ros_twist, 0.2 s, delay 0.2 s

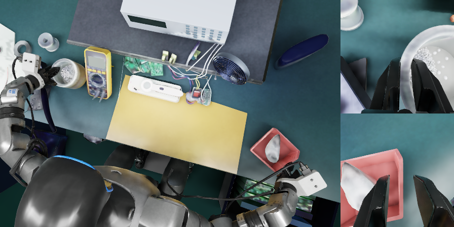R 154 -479 99, 57 -36 -74, -67 -73 -16, 27. L 295 376 83, 67 -12 -74, -2 -99 14, 11. Camera 183 -153 876, 6 11 -99, 24 -97 -9

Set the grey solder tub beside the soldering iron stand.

right_twist: {linear: {x: 0.000, y: 0.000, z: 0.000}, angular: {x: 0.00, y: 0.00, z: 0.00}}
right_gripper: {position: 0.027}
left_twist: {linear: {x: 0.012, y: 0.001, z: -0.024}, angular: {x: -0.02, y: -0.02, z: 0.07}}
left_gripper: {position: 0.000}
